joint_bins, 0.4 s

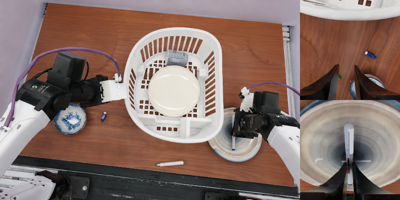R joints -2 92 49 -37 -2 -2, 257 -309 32, 17 4 -98, 0 -100 -4, 10. L joints -16 84 67 -46 18 58, 315 187 158, 31 -43 -85, -94 -25 -23, 28. Camera 144 3 778, 26 3 -96, 11 -99 0

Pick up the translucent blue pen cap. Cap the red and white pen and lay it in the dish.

128 132 129 128 128 128 0 131 131 128 128 127 127 81
